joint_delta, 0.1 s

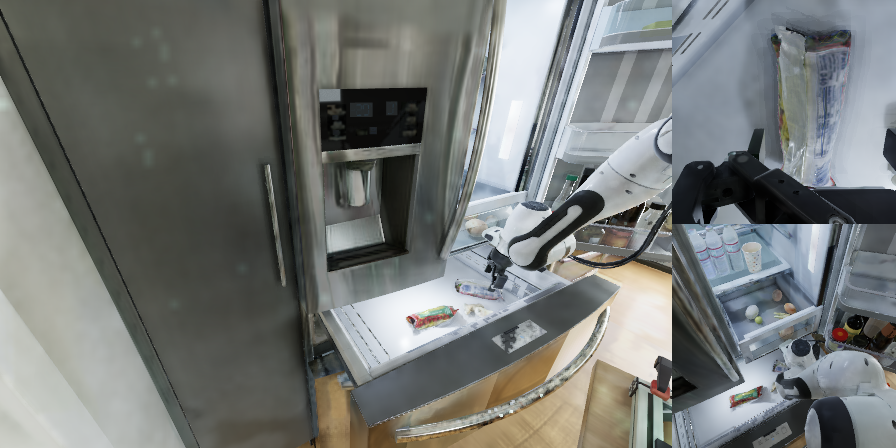R joints -61 36 17 -122 -28 169 -52, 470 -405 131, 20 -12 -97, -48 85 -20, 87. Camera 278 554 768, 65 -62 -43, -70 -72 -2

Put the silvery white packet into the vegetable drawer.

R515555477532496535501499
